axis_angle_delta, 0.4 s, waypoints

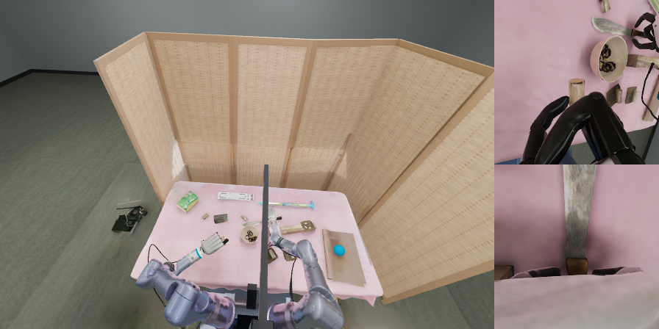R 556 -92 12, 2 6 -100, 95 31 4, 34, tips -9 94 116, -24 124 138, -28 80 91, -40 81 72, -56 80 65. L 340 179 127, 22 -55 -81, 28 -76 59, 20, tips 28 95 108, 52 117 129, 42 81 77, 52 80 59, 66 80 48. Camera -103 27 1233, 69 4 -72, 8 -100 2

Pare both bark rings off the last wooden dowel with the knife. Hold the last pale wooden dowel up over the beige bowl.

right position: -0.1 -0.2 2.0; gripper: 4.1; middle: 0.0 0.0 0.0; ring: 0.0 0.0 0.0
left position: 0.0 0.0 -0.1; rotation: 0.82 0.57 -0.09 0.3; gripper: 0.0; thumb: 0.0 0.0 0.0; index: 0.0 0.0 0.0; middle: 0.0 0.0 0.0
